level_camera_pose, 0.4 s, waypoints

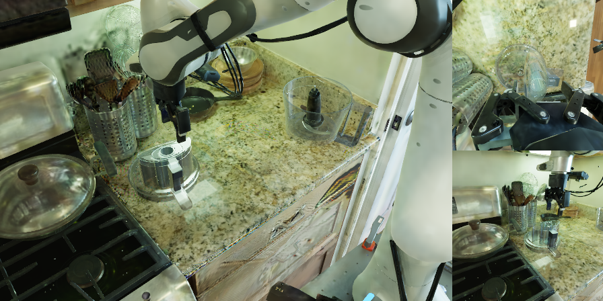R -131 609 760, -1 100 -1, 50 -1 -86, 88. Camera 797, 0 66 75, 100 0 0
R467652440499600499550499414088

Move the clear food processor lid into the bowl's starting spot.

R468674440500600500547500412088
